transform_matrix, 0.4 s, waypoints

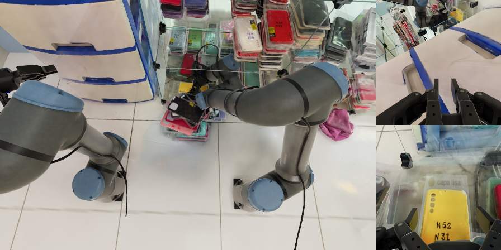R 536 -9 24, 1 65 -76, 100 -1 0, 87. L 382 468 359, 54 -80 -26, 26 45 -86, 22. Camera -4 -40 945, 33 1 -94, 6 -100 1
right matrix: 0.008 1.000 0.008 0.536 0.762 -0.011 0.647 -0.009 0.647 0.001 -0.762 0.024; gripper: 0.087
left matrix: -0.802 0.255 0.540 0.382 -0.398 0.447 -0.801 0.468 -0.446 -0.857 -0.257 0.359; gripper: 0.022

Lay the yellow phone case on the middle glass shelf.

right matrix: 0.006 1.000 0.004 0.535 0.804 -0.007 0.595 -0.012 0.595 -0.001 -0.804 0.004; gripper: 0.088
left matrix: -0.801 0.257 0.541 0.382 -0.397 0.447 -0.801 0.468 -0.448 -0.857 -0.256 0.359
